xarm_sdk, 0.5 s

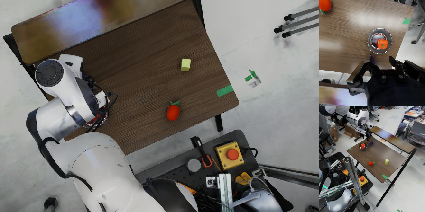R 635 193 121, -1 1 -100, -24 97 1, 63. Camera 370 19 1317, 12 -5 -99, -37 -93 0
arm.set_servo_cartesian([634.9, 193.2, 120.7, 179.6, -0.2, -166.1])
arm.set_gripper_position(605)

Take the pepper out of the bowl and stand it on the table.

arm.set_servo_cartesian([604.0, 197.6, 115.6, 179.8, -0.1, -168.4])
arm.set_gripper_position(611)
